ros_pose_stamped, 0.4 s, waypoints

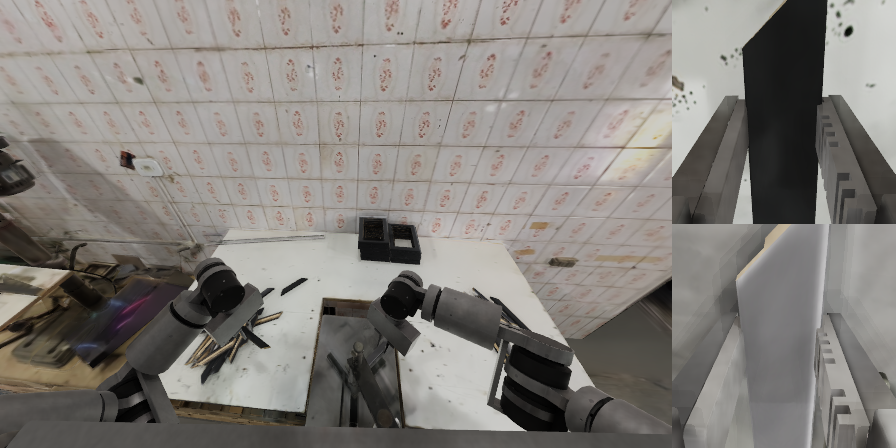R 387 -125 17, -12 14 -98, -75 -66 0, 18. L 390 287 97, 1 0 -100, 85 -52 0, 19. Base. Camera 78 -2 779, 77 3 -64, 2 -100 -2
right_pose: {position: {x: 0.3866, y: -0.1249, z: 0.0168}, orientation: {x: -0.907, y: 0.412, z: 0.082, w: 0.038}}
right_gripper: {position: 0.0183}
left_pose: {position: {x: 0.3902, y: 0.2870, z: 0.0968}, orientation: {x: -0.872, y: -0.489, z: -0.004, w: 0.000}}
left_gripper: {position: 0.0186}
base: {forward: 0.0000, left: 0.0000, turn_left: 0.000}

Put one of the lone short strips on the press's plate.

right_pose: {position: {x: 0.3803, y: -0.1288, z: 0.0150}, orientation: {x: -0.907, y: 0.412, z: 0.082, w: 0.037}}
right_gripper: {position: 0.0000}
left_pose: {position: {x: 0.3900, y: 0.2869, z: 0.0964}, orientation: {x: -0.873, y: -0.488, z: -0.004, w: 0.000}}
left_gripper: {position: 0.0000}
base: {forward: -0.0001, left: -0.0002, turn_left: -0.001}
